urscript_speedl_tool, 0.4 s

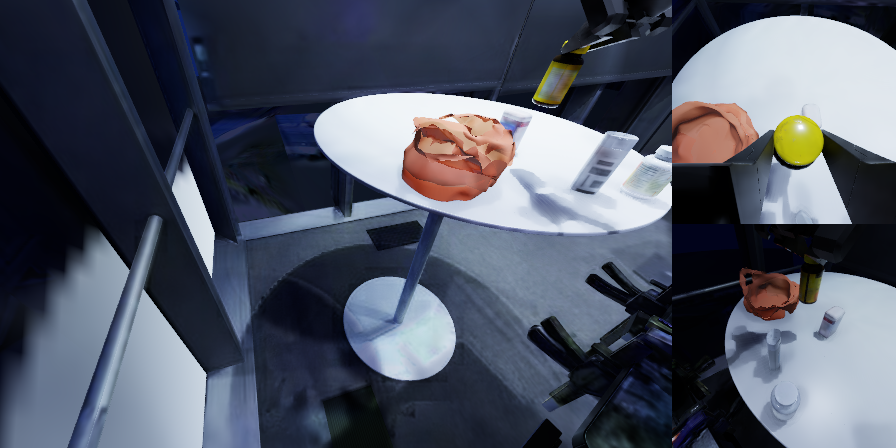R 442 42 585, -28 72 63, 91 0 41, 38. Camera 279, 3 63 77, 100 -4 0

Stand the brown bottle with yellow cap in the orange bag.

speedl(in_tool([0.014, -0.160, -0.124, 0.31, 0.08, -0.31]), a=5)
rq_move(162)
